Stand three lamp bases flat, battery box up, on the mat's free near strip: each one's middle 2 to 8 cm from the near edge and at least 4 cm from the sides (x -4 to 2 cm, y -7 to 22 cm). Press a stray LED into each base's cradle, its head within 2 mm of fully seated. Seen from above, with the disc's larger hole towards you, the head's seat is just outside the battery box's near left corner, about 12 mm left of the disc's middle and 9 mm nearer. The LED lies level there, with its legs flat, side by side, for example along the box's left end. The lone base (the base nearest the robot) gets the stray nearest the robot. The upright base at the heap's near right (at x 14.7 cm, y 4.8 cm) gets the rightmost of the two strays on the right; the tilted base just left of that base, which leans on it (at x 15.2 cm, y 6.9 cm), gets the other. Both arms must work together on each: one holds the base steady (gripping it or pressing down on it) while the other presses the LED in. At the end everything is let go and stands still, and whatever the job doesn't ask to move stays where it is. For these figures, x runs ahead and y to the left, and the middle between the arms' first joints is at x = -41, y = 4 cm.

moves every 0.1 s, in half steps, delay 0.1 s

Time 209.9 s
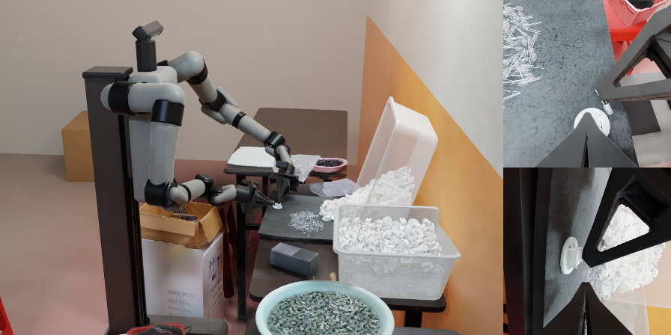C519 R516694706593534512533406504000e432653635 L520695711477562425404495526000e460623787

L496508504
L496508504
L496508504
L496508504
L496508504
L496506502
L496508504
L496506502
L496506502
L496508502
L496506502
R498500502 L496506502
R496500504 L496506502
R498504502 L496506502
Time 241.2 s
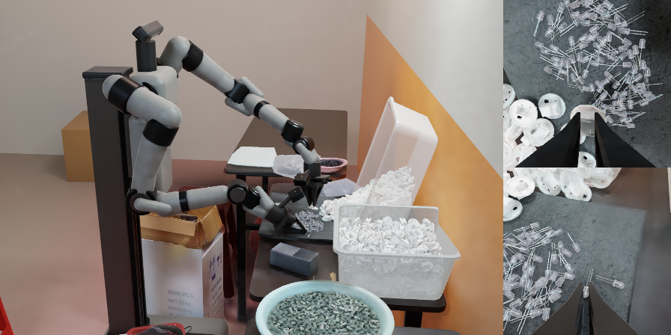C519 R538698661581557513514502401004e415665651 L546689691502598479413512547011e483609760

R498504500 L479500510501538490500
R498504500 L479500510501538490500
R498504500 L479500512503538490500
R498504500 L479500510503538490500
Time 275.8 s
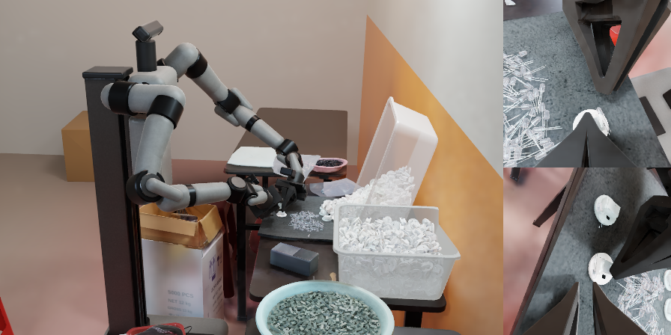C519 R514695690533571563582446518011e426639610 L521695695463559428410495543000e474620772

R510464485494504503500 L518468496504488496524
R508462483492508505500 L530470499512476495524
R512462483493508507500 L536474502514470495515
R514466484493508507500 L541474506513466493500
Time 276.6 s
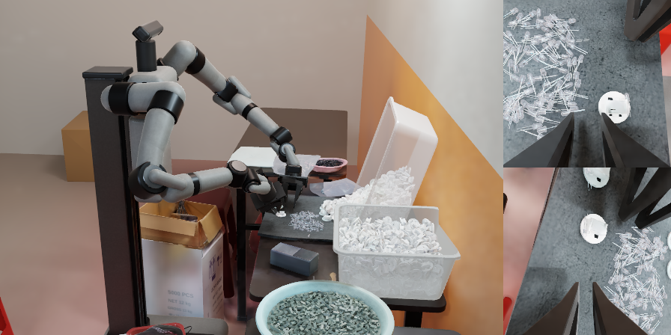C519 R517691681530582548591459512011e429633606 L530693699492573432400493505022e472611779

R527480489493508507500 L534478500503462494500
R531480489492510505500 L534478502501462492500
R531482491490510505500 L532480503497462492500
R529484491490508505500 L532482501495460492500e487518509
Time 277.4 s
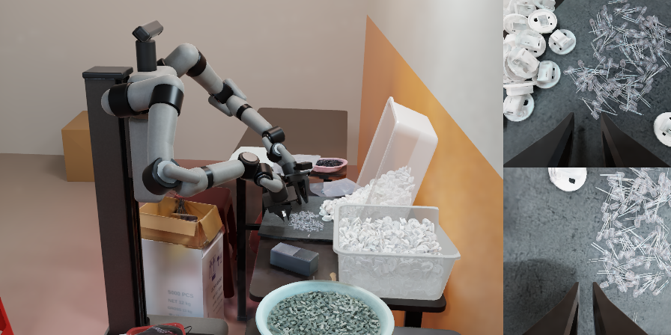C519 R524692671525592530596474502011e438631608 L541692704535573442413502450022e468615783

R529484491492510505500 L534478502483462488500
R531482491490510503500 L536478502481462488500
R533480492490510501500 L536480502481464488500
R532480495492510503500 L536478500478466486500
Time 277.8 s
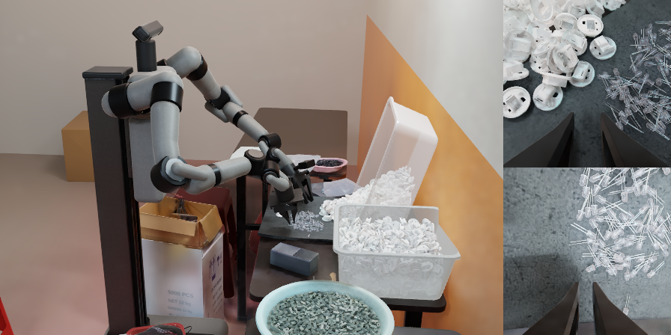C519 R528693667522595520597478495011e443630611 L547693708555566448430502429022e464621783

R528480495492508503500 L532476495479472488500
R524480498494506501500 L528478495481476490500
R526482499494506499500 L521476494487486493500e487528493
R528484495492508501500 L515478492492494497500e490520497
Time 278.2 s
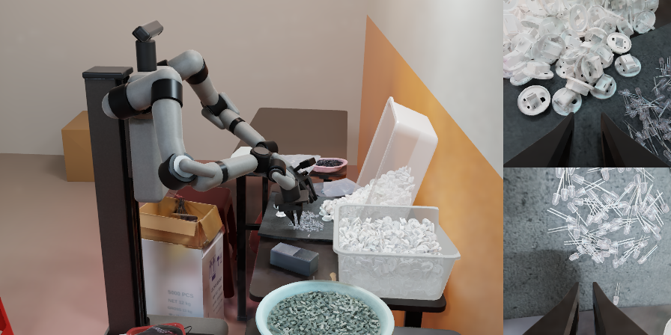C519 R532693664520597512598481489011e448629614 L551692709568557453444499417022e462627782

R526482495492508501500 L509480491494500497500
R528478499494508499500 L509480489494500497500
R526480499496506500500 L513474489496500496500
R522482502496506500500 L515474490496500496500
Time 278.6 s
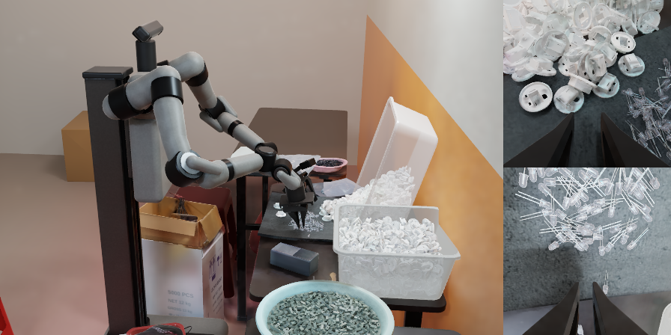C519 R535694660518598504597483483011e452628616 L551693709568557454445497416022e460629782

R520484502496504498500 L511480493e496510496
R519484506496504498500 L508488495e492514497
R519486504496504500500 L499500494
R519484506 L494508497
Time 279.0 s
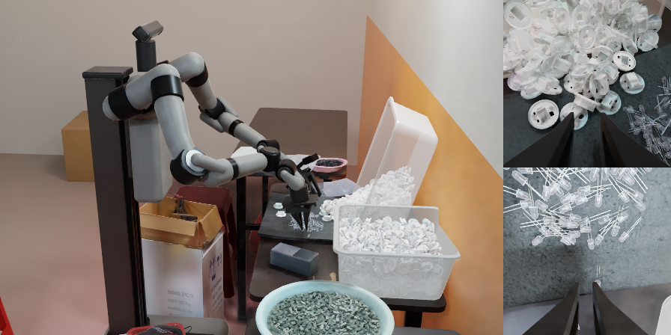C519 R537694658516599498596484479011e455628618 L553689708570554453446497416022e460630782

R517482506500502498500
R513486509
R513488511 Le488518497
R511490511 Le486520497
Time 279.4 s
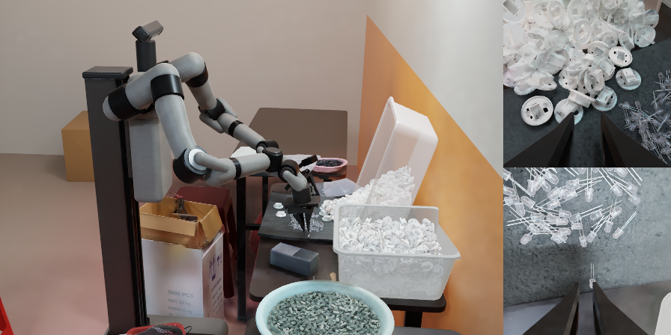C519 R538695657515599496596484477011e456627620 L552690708569555453445497416022e459631781

R511492511
R513492511500498496500
R515492512 L502496500
R513492513
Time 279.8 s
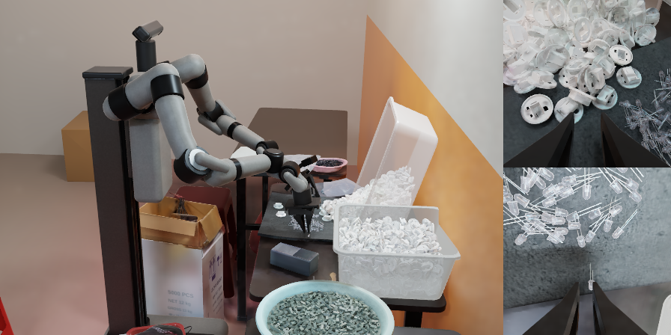C519 R539696656515599495596484476011e457628621 L552690708569555453445496416022e458633781

R511492513 L502496502e487518495
R511494513 Le485520495
R511496513 L496504498
R512492515 L496506498
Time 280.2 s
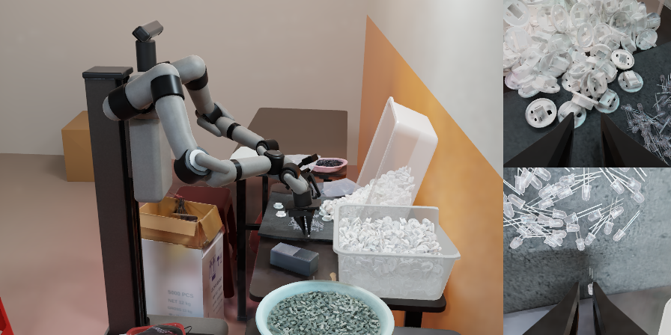C519 R539698656515599494596484476011e457628621 L553689708569554453446497416022e457635781

R511488513
R509486513
R509486513
R509486513
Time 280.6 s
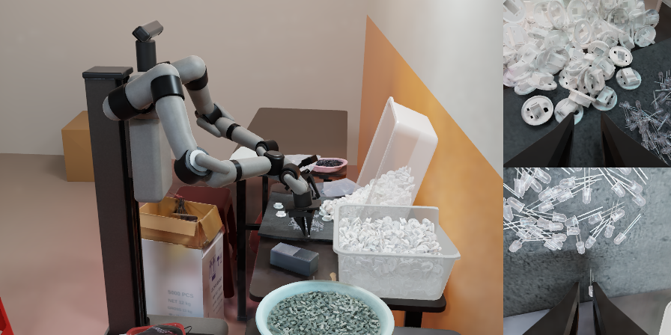C519 R539698656515599494596484477011e457628621 L552690708569555452445496416022e457635781

R509486511 L502496502
R509488511 L502496500
R509490507
R504494504
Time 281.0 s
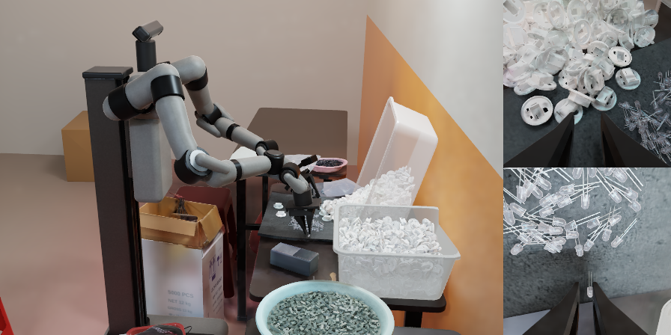C519 R540697657516599495596483477011e457629622 L552689708569555452445496416022e456635781

R502496500
hold
hold
hold
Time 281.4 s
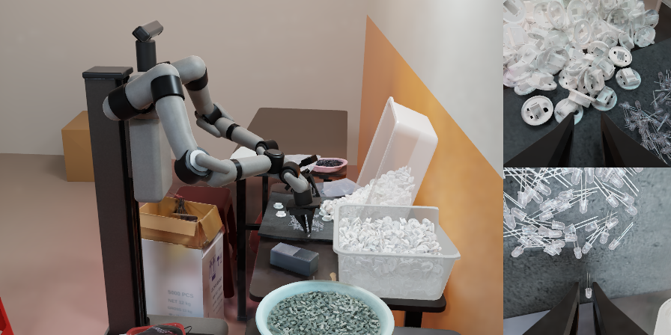C519 R540697658517599496596483478011e457629622 L552689708569555452445497416022e456636781

hold
R504506504504504500500
R509510505508506499500
R506508503506504499500
R494516505
R496518502
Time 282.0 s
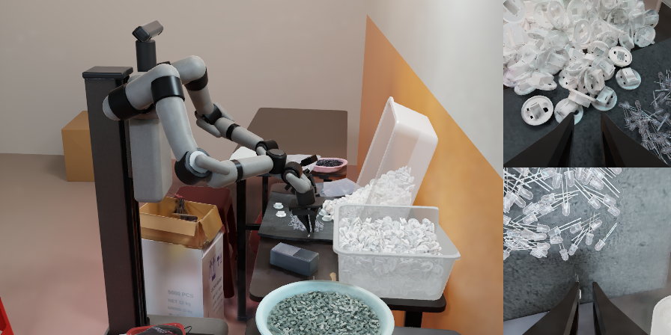C519 R542696658518598498595482474011e457630622 L552690708569555452445497416022e456636781

R496514502
R494512501
R494510499
R490514499
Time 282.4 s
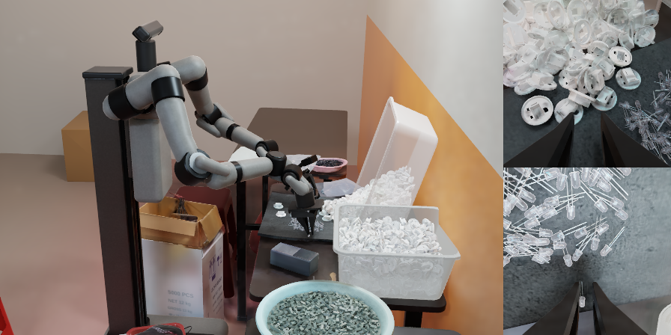C519 R542698658518598498595482475011e457630623 L552690708569555452445497416022e456636781

R490514499
R492510501500500502495
R492510501500500502495
R494508501500500502495
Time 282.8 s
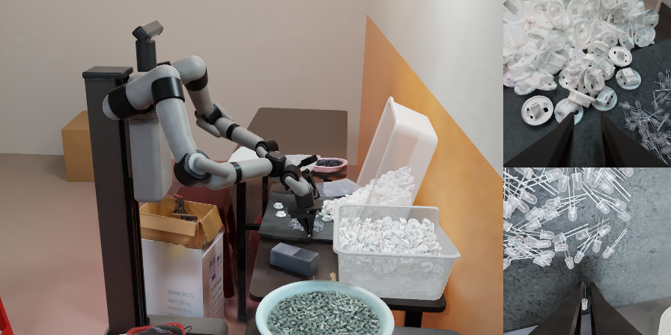C519 R542699658519598499595482475004e456631623 L552690708569555452445497416022e456636781

R494508501
R494508501
R494508499
R494508499500502502506
R494506499
R494506499
R494508499
R496506500
R496506500
R494506499
R494508497
R496508498
R496506498
R494508497
R494508497
R494508499
R494494499498494500500
R494484497496486500500
R494472499494480499500
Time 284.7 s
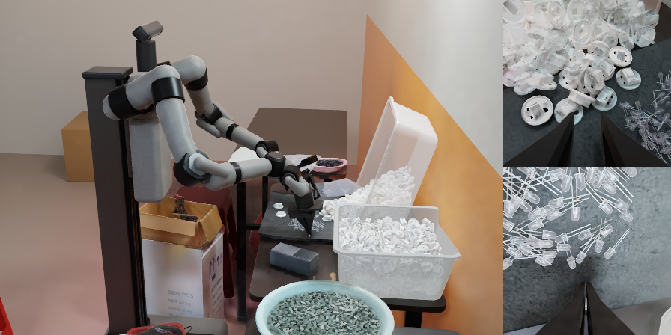C519 R541699659519598499596482477001e456631622 L552689708569555452445497416022e456636780

R500474496494486499500
R501472494494484497500 L499500492500496500500e489524487
R497474492492476497500 L498502482500492500500e485536475
R489478489488468497500 L493506469498490502500
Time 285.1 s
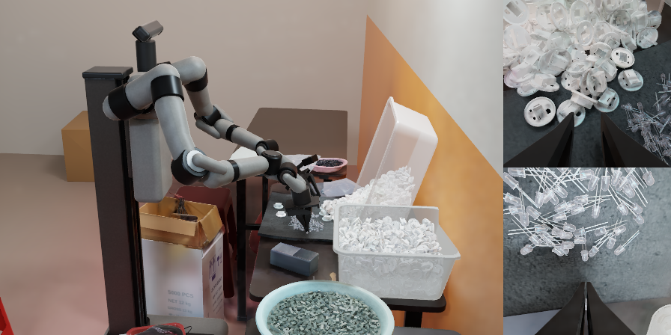C519 R539696659519598498598481490001e455627618 L553689708570554454447497415022e456638779

R488480483485466495500 L492510467500490502500
R486482483485464495500 L495506468500490500500
R488484481485462493500 L492508467500490502500e481544454
R490482483485462493500 L491512469500488502500e475552448
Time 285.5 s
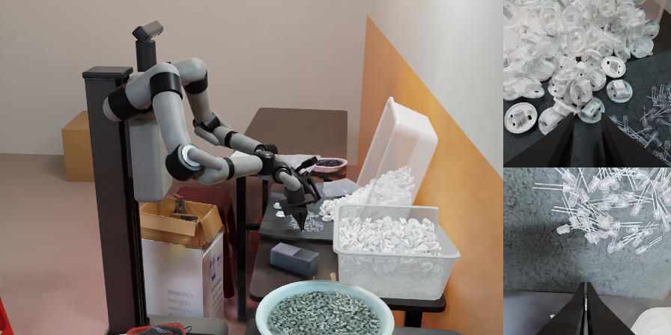C519 R535695658521598495597480517001e452622613 L553689702573554459453497412022e454644773

R490482483483464494500 L491510467496488502500
R492480485483464494500 L492506465498490500500
R492480485483464494500 L497504470500488500500e469548431
R492480483483464494500 L495510468498488502500e464546427
